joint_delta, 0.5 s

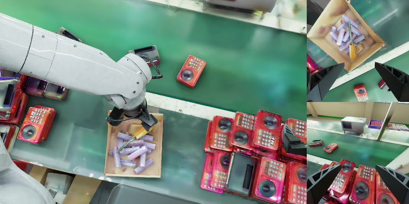R joints -7 21 -30 -132 71 8 -12, 360 -316 207, 78 20 -59, 27 -96 2, 89. L joints 158 52 -131 -121 39 -31 -40, 315 136 136, 6 -3 -100, 52 85 1, 90. Camera 82 26 885, 35 9 -93, 24 -97 0

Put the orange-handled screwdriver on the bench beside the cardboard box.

L519541502500504481511500
